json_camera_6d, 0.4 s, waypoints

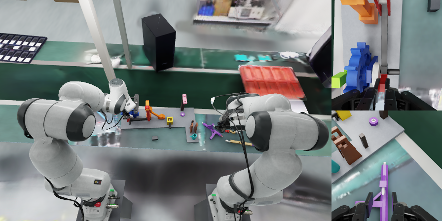R 351 102 1225, -40 18 90, 63 -66 41, 36. L -254 37 1218, -1 51 86, 4 86 -51, 12. Camera 1185, 2 -53 -85
{"right": {"position": [0.351, 0.102, 1.225], "rotation": [-0.664, -0.732, -0.152, 0.632, -0.658, 0.409], "gripper": 0.036}, "left": {"position": [-0.254, 0.037, 1.218], "rotation": [0.999, -0.032, 0.027, 0.041, 0.858, -0.512], "gripper": 0.012}}

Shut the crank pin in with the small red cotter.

{"right": {"position": [0.351, 0.102, 1.225], "rotation": [-0.666, -0.730, -0.153, 0.630, -0.660, 0.409], "gripper": 0.035}, "left": {"position": [-0.254, 0.037, 1.218], "rotation": [0.999, -0.032, 0.027, 0.041, 0.857, -0.513], "gripper": 0.026}}
